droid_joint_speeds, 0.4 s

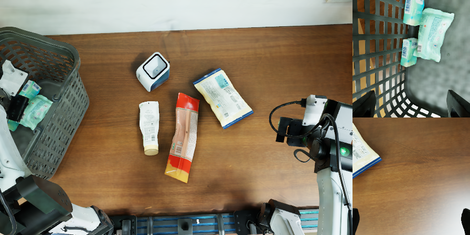R joints -20 56 54 -54 -3 -9, 245 -325 214, 54 -13 -83, -16 -99 4, 97. L joints 31 95 94 -61 -8 52, 334 483 250, 32 36 -88, -24 -87 -44, 68. Camera 15 30 919, 36 -2 -93, -5 -100 0

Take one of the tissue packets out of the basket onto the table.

[0.00, 0.00, 0.00, 0.00, 0.00, 0.00, 0.00, 0.11, 0.10, -0.41, 0.54, -0.05, 0.22, 0.31]
